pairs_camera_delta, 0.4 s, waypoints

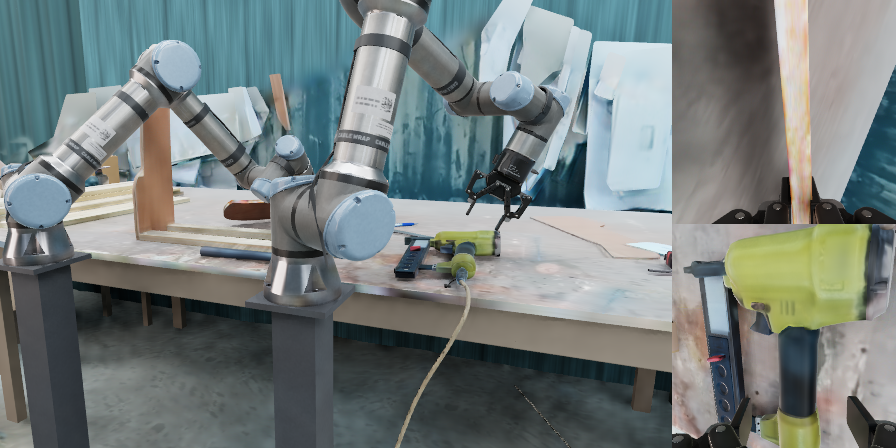R 342 -8 1149, -44 87 21, 86 48 -16, 71. L -78 -90 1654, 18 40 90, -18 -88 43, 13. Camera 328, 0 -98 -20

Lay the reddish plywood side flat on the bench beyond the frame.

R: position x=+0 y=+0 z=+0 grip=+1 | L: position x=+6 y=+42 z=-9 rotation rx=+0.2 ry=+0.3 rz=-0.1 grip=+19
